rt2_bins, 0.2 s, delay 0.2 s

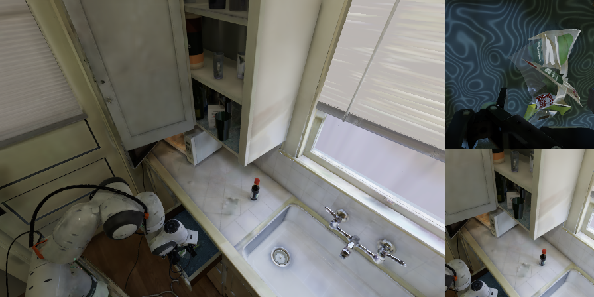R 436 -190 -155, 17 -3 -98, 32 95 3, 88. Camera 97 -627 1074, 64 39 -66, 52 -85 0

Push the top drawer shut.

0 108 143 148 127 133 128 1
